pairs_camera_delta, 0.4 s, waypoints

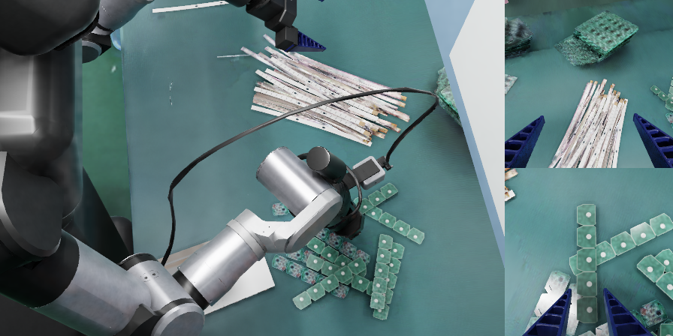R 177 84 1196, 42 13 90, 54 76 -36, 38. L 118 -252 1122, 82 26 51, -4 91 -41, 103. Camera 1138, 0 -43 -90

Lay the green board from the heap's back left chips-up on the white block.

R: position x=+4 y=+0 z=+11 rotation rx=-0.1 ry=-0.1 rz=+0.0 grip=-38
